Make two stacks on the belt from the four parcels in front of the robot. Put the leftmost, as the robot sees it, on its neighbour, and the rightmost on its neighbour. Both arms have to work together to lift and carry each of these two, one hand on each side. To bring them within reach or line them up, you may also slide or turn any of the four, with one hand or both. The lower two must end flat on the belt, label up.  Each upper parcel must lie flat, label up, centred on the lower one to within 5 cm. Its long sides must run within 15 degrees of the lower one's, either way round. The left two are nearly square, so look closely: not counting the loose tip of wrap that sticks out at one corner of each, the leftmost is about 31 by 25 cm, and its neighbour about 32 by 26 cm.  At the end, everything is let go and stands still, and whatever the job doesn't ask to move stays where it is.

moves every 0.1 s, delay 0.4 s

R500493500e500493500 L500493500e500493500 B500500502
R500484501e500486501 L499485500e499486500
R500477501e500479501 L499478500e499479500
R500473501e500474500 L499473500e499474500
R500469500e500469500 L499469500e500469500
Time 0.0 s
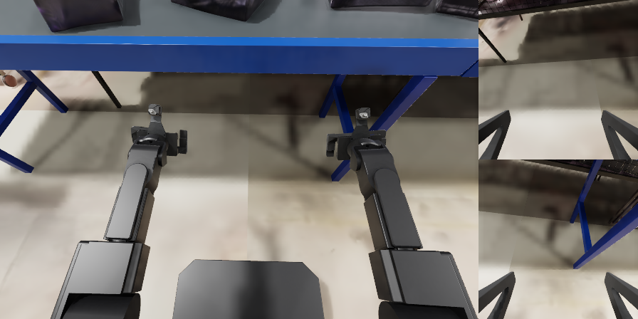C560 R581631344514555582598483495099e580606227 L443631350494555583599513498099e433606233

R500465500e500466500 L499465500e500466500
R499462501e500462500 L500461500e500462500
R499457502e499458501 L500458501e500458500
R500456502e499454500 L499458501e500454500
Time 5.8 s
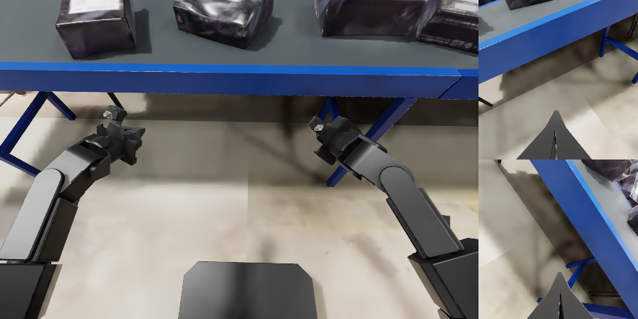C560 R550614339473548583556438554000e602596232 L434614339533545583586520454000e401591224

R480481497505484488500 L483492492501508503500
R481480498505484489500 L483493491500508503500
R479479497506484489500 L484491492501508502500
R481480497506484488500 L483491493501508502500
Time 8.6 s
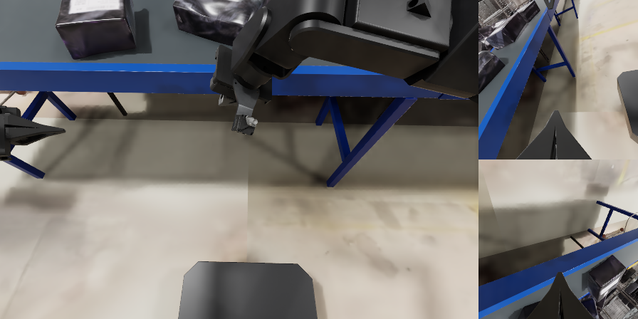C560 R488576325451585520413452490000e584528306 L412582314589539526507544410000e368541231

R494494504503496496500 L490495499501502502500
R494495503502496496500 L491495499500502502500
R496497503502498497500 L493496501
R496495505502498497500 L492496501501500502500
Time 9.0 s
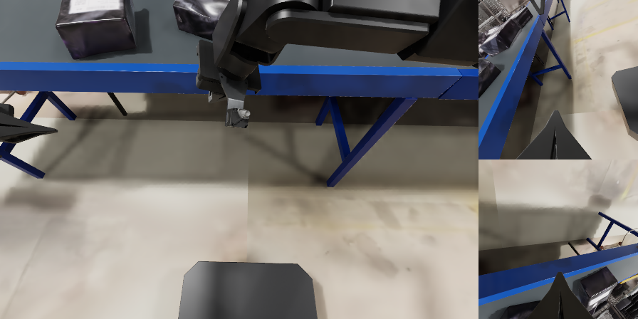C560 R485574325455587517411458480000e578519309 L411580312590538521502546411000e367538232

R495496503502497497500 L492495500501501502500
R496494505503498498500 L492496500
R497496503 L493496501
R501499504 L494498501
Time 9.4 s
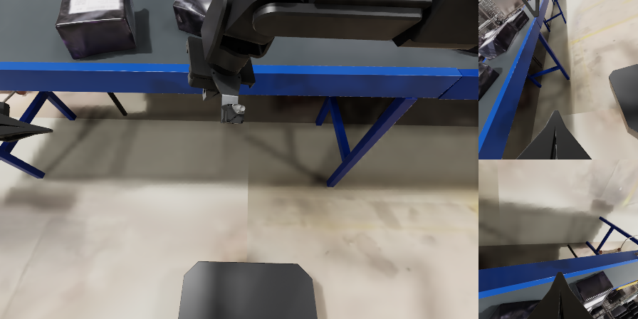C560 R483573325457589515411461476000e574514309 L410579312590539519499546411000e367536232

R501499504 L494498501
R501498504 L494498501
R501499504 L494498501
R500498504 L495498501
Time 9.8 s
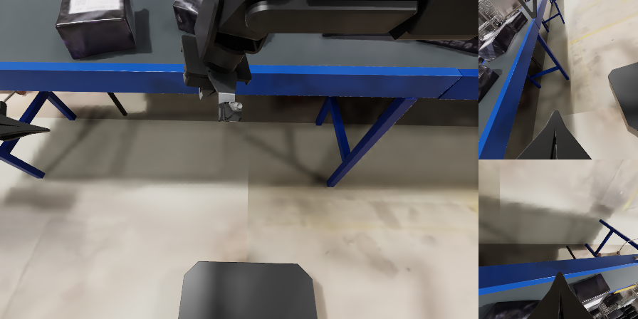C560 R482572325458589515411463473000e572512310 L410579311590539518497547412000e367535232

R500498502 L498499501
hold
hold
hold
B504503500
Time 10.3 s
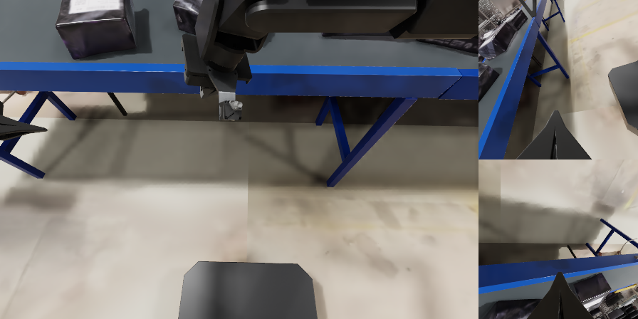C560 R482572326459590516411464473000e572512310 L408579312590540518497546411000e366534232

B508505500
B513507500
B516509500
B518511500
B518511500
B518511500
B518511500
B518511500
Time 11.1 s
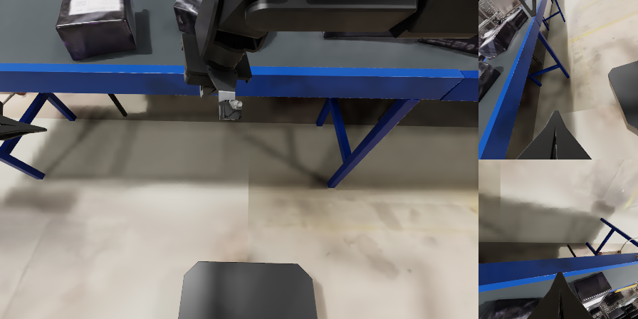C560 R482572326459590516411464473000e572512310 L408579312590540518497546411000e366534232

B518511500
B519511500
B519511500
B519511500
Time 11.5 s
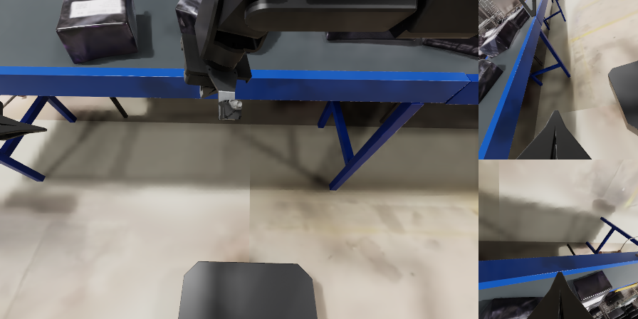C560 R482572326459590516411464473000e572512310 L408579312590540518497546411000e366534232

B518511500
B518511500
B518511500
B518511500
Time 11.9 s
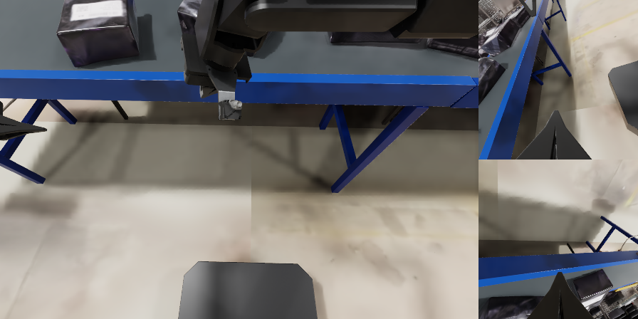C560 R482572326459590516411464473000e572512310 L408579312590540518497546411000e366534232

B518511500
B518511500
B518511500
B518511500
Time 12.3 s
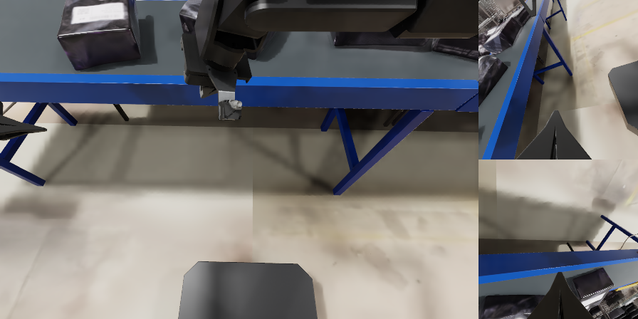C560 R482572326459590516411464473000e572512310 L408579312590540518497546411000e366534232

B518511500
B519511500
B519511500
B519511500
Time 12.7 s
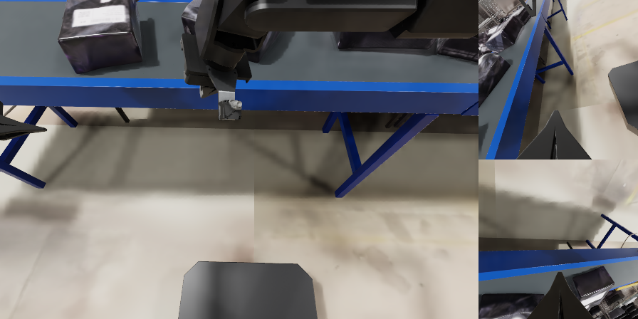C560 R482572326459590516411464473000e572512310 L408579312590540518497546411000e366534232

B518511500
B518511500
B518511500
B518510500
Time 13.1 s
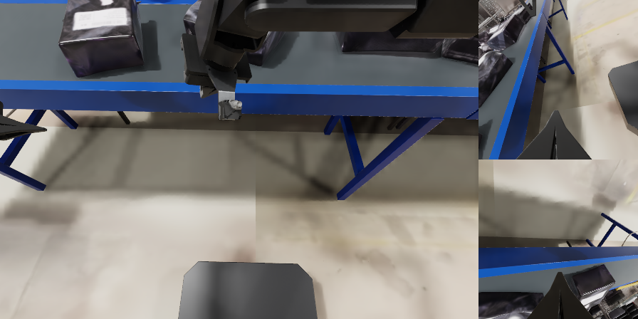C560 R482572326459590516411464473000e572512310 L408579312590540518497546411000e366534232

B518510500
B518511500
B518511500
B518511500
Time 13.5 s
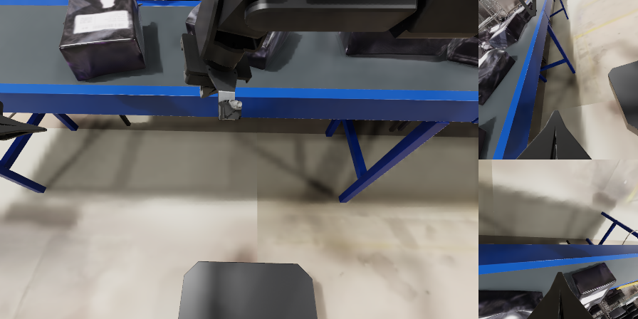C560 R482572326459590516411464473000e572512310 L408579312590540518497546411000e366534232

B519511500
B519511500
B519511500
B518511500
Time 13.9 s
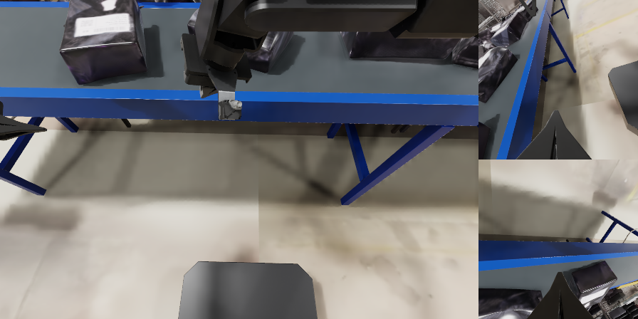C560 R482572326459590516411464473000e572512310 L408579312590540518497546411000e366534232

B518511500
B518511500
B518511500
B518511500
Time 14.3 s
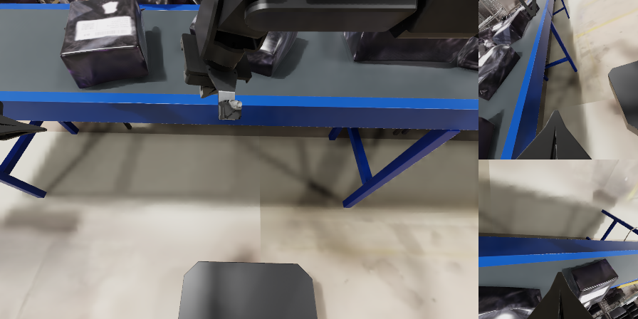C560 R482572326459590516411464473000e572512310 L408579312590540518497546411000e366534232

B518511500
B518511500
B518511500
B518511500
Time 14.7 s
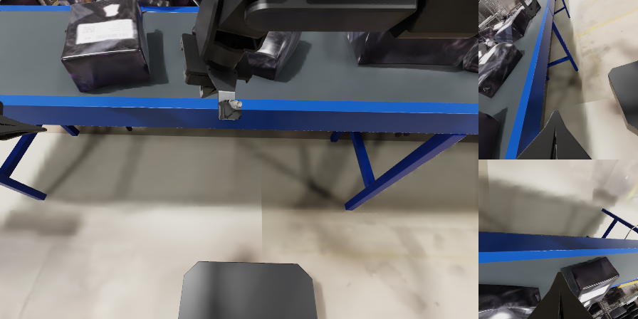C560 R482572326459590516411464473000e572512310 L408579312590540518497546411000e366534232

B518511500
B519511500
B519511500
B519511499
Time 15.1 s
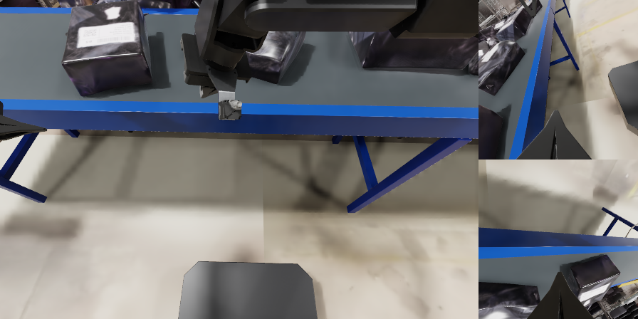C560 R482572326459590516411464473000e572512310 L408579312590540518497546411000e366534232

B518511500
B518511500
B518510500
B518510500
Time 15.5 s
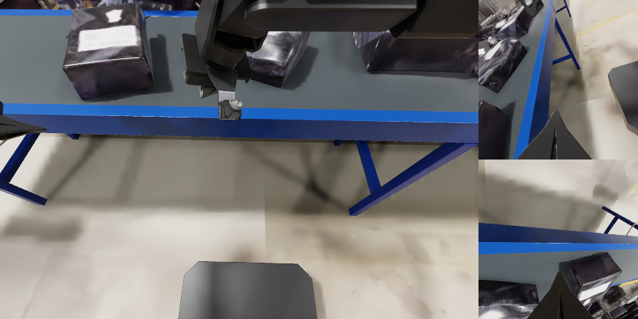C560 R482572326459590516411464473000e572512310 L408579312590540518497546411000e366534232

B518510500
B518511500
B518511500
B518511500
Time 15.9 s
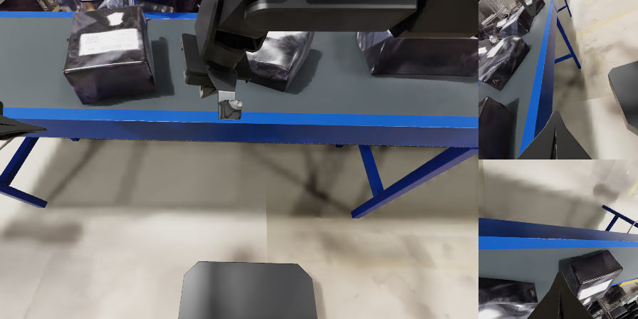C560 R482572326459590516411464473000e572512310 L408579312590540518497546411000e366534232

B518511500
B519511500
B519511500
B519511500
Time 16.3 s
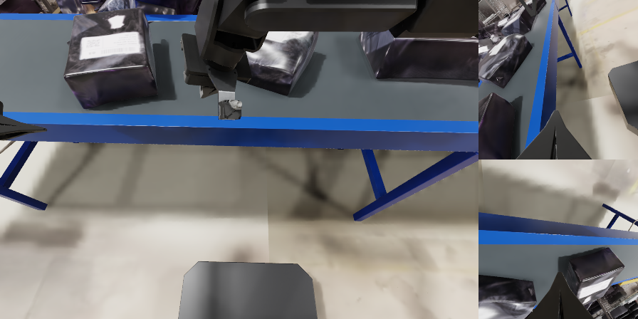C560 R482572326459590516411464473000e572512310 L408579312590540518497546411000e366534232

B518511500
B518511499
B518511500
B518511500
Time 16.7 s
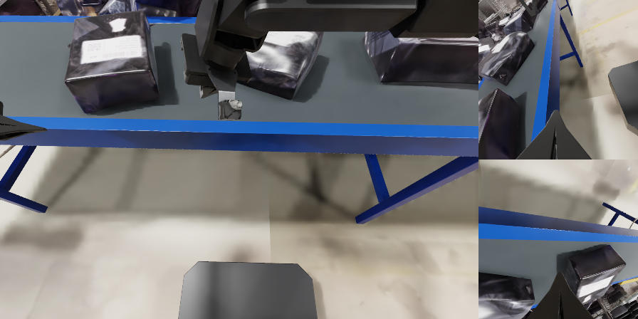C560 R482572326459590516411464473000e572512310 L408579312590540518497546411000e366534232

B518511500
B518511500
B518511500
B518511500
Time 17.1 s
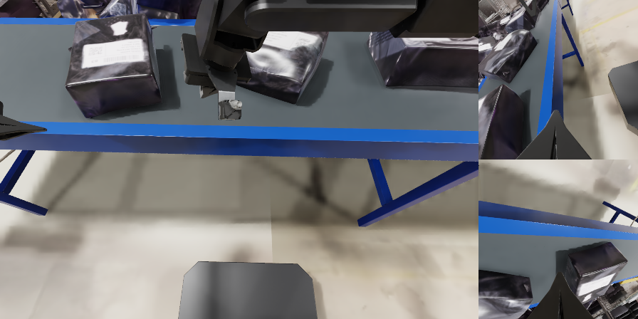C560 R482572326459590516411464473000e572512310 L408579312590540518497546411000e366534232

B518511500
B519511500
B519511500
B519511500
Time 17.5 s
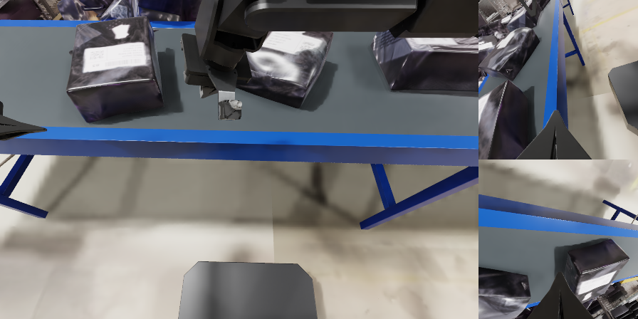C560 R482572326459590516411464473000e572512310 L408579312590540518497546411000e366534232

B518511500
B518511500
B518511500
B518511500
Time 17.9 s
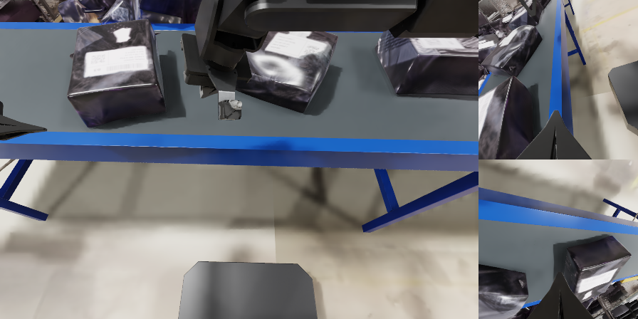C560 R482572326459590516411464473000e572512310 L408579312590540518497546411000e366534232

B518511500
B518511500
B518511500
B518510500
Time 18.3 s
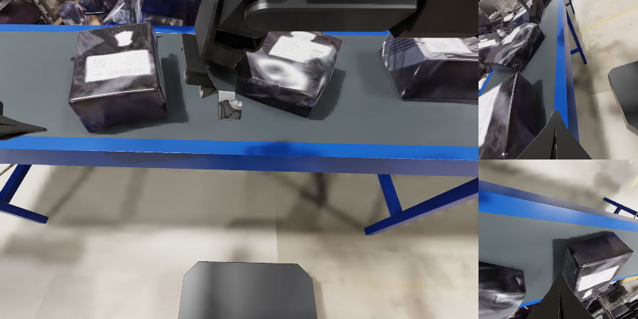C560 R482572326459590516411464473000e572512310 L408579312590540518497546411000e366534232

B518510500
B519510500
B519511500
B519511500
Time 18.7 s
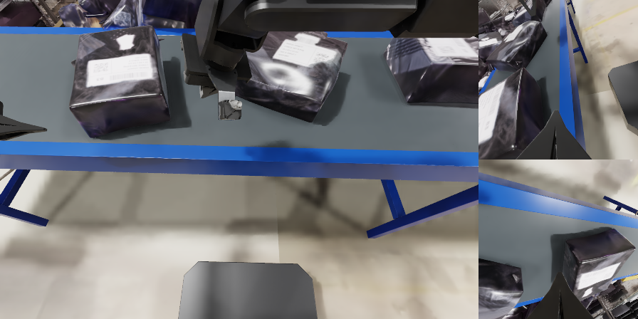C560 R482572326459590516411464473000e572512310 L408579312590540518497546411000e366534232

B518511500
B518511500
B518511500
B518511500
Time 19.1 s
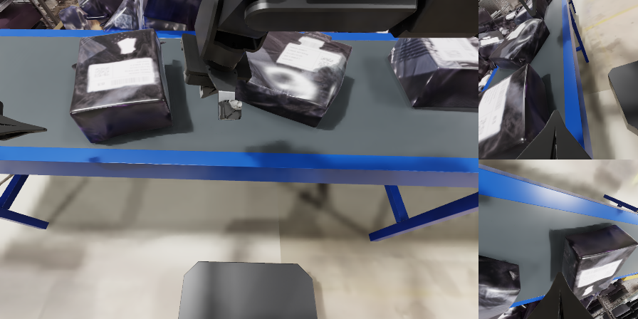C560 R482572326459590516411464473000e572512310 L408579312590540518497546411000e366534232

B518511500
B518511500
B518511500
B518511500
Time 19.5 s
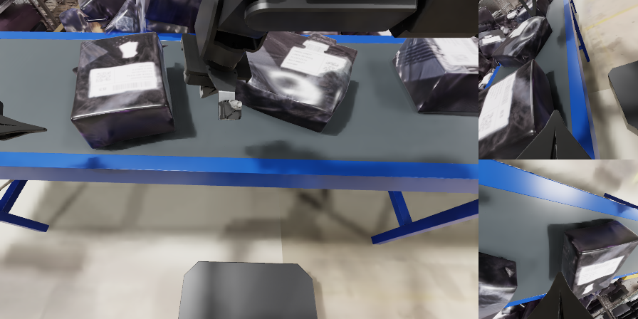C560 R482572326459590516411464473000e572512310 L408579312590540518497546411000e366534232

B518511500
B518511500
B519511500
B519511500
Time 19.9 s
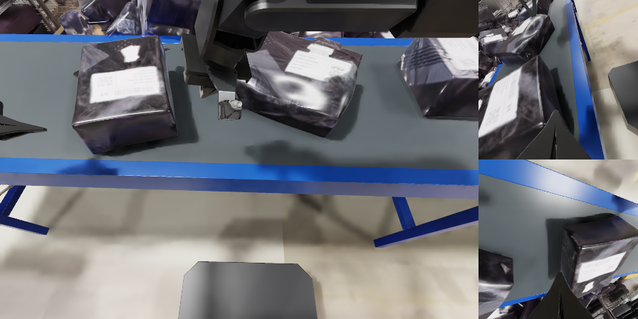C560 R482572326459590516411464473000e572512310 L408579312590540518497546411000e366534232

B519511500
B518511500
B518511500
B518511499
